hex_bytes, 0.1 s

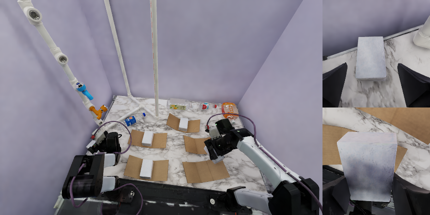R 320 722 314, -13 97 22, 91 2 41, 61. L -386 773 395, -86 26 43, 45 0 89, 87. Camera 851, 1 73 69, 100 -2 0

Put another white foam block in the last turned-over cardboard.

7AF7967E87E97FE85065980080080080080080004C
